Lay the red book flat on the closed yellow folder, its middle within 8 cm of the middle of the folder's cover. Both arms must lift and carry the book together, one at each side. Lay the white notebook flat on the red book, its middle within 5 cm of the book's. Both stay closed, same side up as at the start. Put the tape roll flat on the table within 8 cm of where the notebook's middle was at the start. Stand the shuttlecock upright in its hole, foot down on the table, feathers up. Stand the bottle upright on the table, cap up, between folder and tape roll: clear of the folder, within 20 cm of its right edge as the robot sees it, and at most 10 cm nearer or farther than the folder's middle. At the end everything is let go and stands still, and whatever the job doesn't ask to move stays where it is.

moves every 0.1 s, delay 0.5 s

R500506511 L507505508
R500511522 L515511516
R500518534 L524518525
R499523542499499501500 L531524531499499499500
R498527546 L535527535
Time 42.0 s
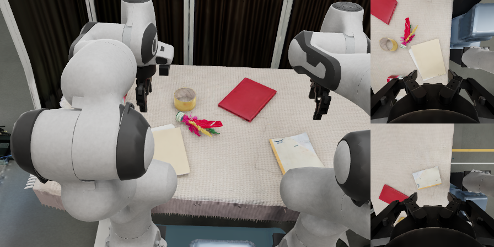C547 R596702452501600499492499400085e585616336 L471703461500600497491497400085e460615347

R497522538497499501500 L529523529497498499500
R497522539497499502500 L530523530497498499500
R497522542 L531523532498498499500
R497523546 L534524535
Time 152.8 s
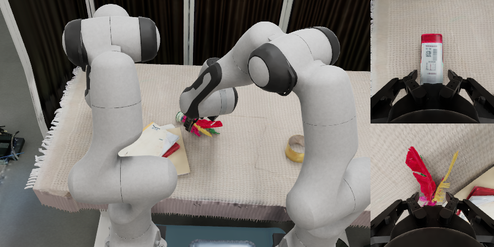C547 R509769500481597514440500420075e560631421 L431767527503595530599500489085e458629436

R498501501
hold
R500497499
R501498499
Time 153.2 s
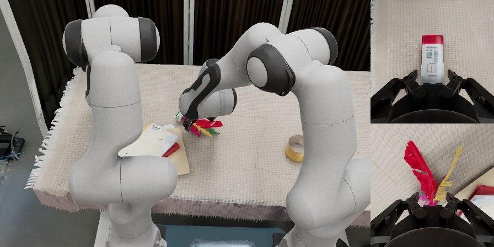C547 R508771502480597516439501421075e560632422 L431768529503595531599500489085e458630437

R501498499
R502498499
R502498499
R502498499
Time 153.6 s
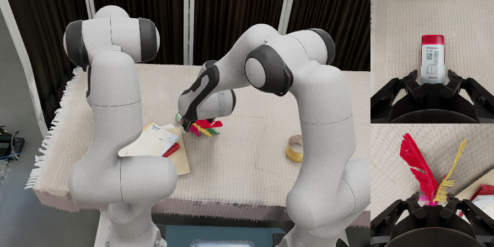C547 R507771502480597517439501421075e559633423 L431769529503595531599500490085e458631438

R502498499
R502498499
R501498498
R501498498
R501499498
R501499498
R502500498
R502500498
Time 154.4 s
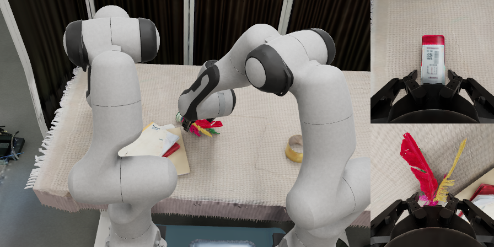C547 R507771502480596517438501421075e559633423 L431769529503595531599500490085e458631438

R502500497 L500500498
R501500498 L500500498
hold
hold
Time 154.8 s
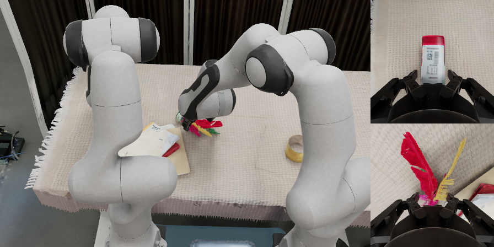C547 R507771503480596517438501421075e560632423 L431768529503595531599500490085e458631437

hold
hold
hold
R500500500499500500460 L500501500500501500460
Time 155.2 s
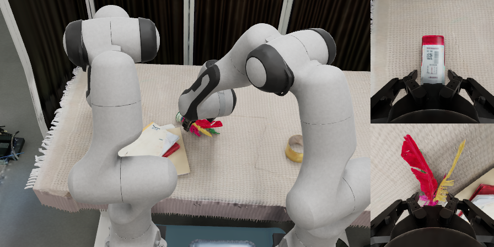C547 R507771502480597517439501421075e560632423 L431768529503595531599500490085e458631437

R500500500499500500460 L500501500500501500460
R500500500499500500460 L500501500500501500460
R500500500499500500460 L500500500500500500460
R500500500500500500460 L500500500500500500460
R499500500500500500460 L500501500500500500460
R499500500500500500466 L500502501499500500460
